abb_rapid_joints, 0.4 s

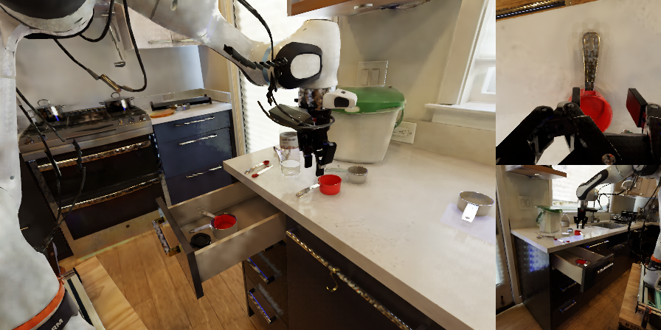R joints -9 18 -9 -103 6 122 6, 617 -181 80, 2 2 -100, 45 89 3, 50. Camera 80 -479 372, 64 65 -41, 69 -72 -8
MoveAbsJ [-8.8,18.3,-9.0,-102.5,5.8,122.5,5.8], vmax, fine, tool0;
g_MoveTo 50.5;

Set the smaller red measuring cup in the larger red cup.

MoveAbsJ [-8.6,19.1,-9.3,-101.3,3.9,121.1,6.2], vmax, fine, tool0;
g_MoveTo 49.7;
